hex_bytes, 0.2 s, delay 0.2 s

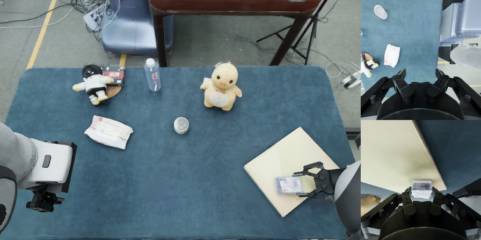R 429 810 95, -71 71 -2, 3 0 -100, 56. L -284 548 75, -2 100 -3, 0 -3 -100, 85. Camera 851, 0 92 39, 100 0 0

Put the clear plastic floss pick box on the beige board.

8097FF80980080080026A800800800800800800004
